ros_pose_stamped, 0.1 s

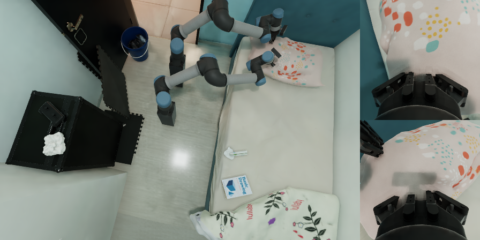R 823 314 589, 43 45 -79, 73 -68 1, 8. L 832 512 588, 36 -12 -93, -33 -94 0, 16. Camera 221 -673 1881, -5 23 -97, 98 21 0
right_pose: {position: {x: 0.8229, y: 0.3136, z: 0.5889}, orientation: {x: -0.866, y: -0.378, z: -0.302, w: 0.127}}
right_gripper: {position: 0.0079}
left_pose: {position: {x: 0.8318, y: 0.5119, z: 0.5879}, orientation: {x: 0.967, y: -0.167, z: 0.190, w: 0.030}}
left_gripper: {position: 0.0157}

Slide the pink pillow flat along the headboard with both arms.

right_pose: {position: {x: 0.8336, y: 0.3296, z: 0.5750}, orientation: {x: -0.865, y: -0.383, z: -0.297, w: 0.128}}
right_gripper: {position: 0.0000}
left_pose: {position: {x: 0.8396, y: 0.5319, z: 0.5789}, orientation: {x: 0.969, y: -0.158, z: 0.187, w: 0.031}}
left_gripper: {position: 0.0004}
